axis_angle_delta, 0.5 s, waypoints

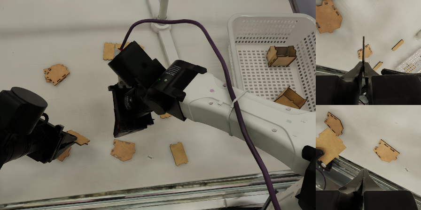R 201 39 103, 5 48 -87, 24 -86 -46, 0. L 182 143 107, 41 -22 -89, 77 -44 46, 2. Camera 21 5 719, 37 -9 -93, -2 -100 9

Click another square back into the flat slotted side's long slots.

right position: -0.7 4.3 1.2; rotation: 0.44 -0.78 0.45 31.7
left position: -1.3 5.6 -1.6; rotation: 0.49 0.87 0.01 25.5; gripper: 0.0
